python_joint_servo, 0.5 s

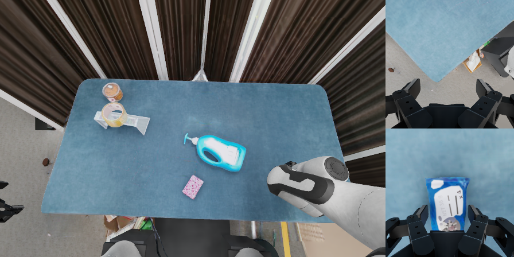R joints -18 9 -5 -159 6 169 29, 341 -408 30, 0 0 -100, -97 23 0, 62. L joints 29 -41 17 -152 12 111 34, 221 501 315, 0 -1 -100, -65 -76 0, 85. Camera 240 -5 870, 36 1 -93, 5 -100 1
right.servo_j([-0.322, 0.163, -0.091, -2.781, 0.107, 2.943, 0.499])
right.gripper.move(0.062)
left.servo_j([0.512, -0.719, 0.300, -2.653, 0.205, 1.943, 0.585])
left.gripper.move(0.085)

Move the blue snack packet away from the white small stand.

right.servo_j([-0.329, 0.186, -0.084, -2.768, 0.109, 2.952, 0.495])
right.gripper.move(0.063)
